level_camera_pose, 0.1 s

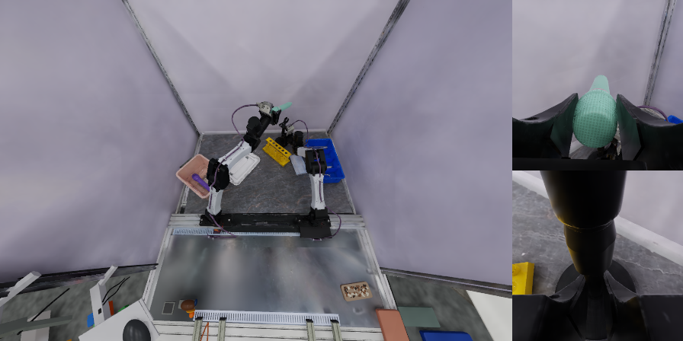R 174 898 809, -55 21 81, 83 1 56, 16. L 92 533 690, 56 -34 75, 81 3 -59, 45. Camera 955, -3 87 49, 100 4 0
R544725452445521581583501556016 L523633422556466575581503441045

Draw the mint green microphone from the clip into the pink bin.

R543725452444521581582500557000 L523638424556470577581503442000
